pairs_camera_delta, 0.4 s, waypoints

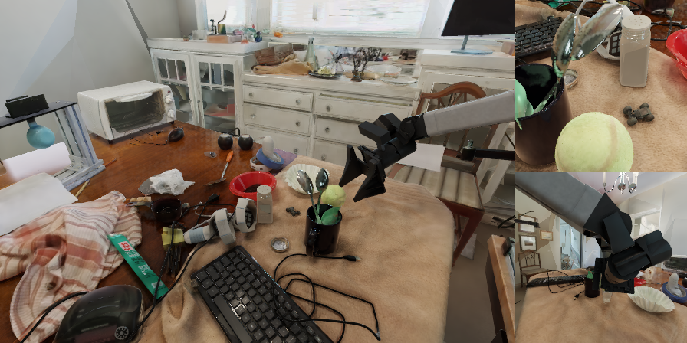R 252 54 728, -86 51 1, -25 -44 86, 74. Camera 509, 0 -86 -51

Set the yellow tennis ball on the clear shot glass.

position x=+25 y=-36 z=-18 rotation rx=+0.7 ry=-1.7 rz=+3.1 grip=+1
